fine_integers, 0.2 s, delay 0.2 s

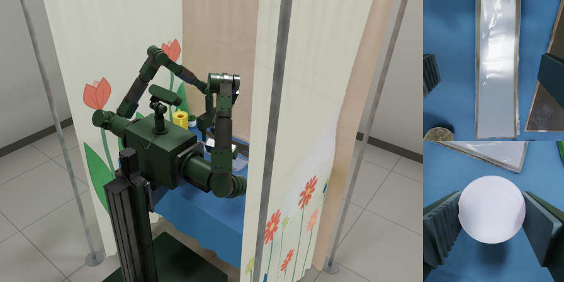R 350 -77 122, 41 11 -90, 26 -96 0, 45. L 481 140 113, 1 0 -100, 100 -2 1, 86. Camera -865 -1010 1289, 63 53 -56, 64 -76 0
34952,-7659,12184,-29823,-3980,-6657,4505,48124,14017,11320,22378,22019,81,8600

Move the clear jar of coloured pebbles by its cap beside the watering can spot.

34866,-7779,11230,-29862,-3920,-6594,3008,48142,14005,11320,22374,22018,81,8600
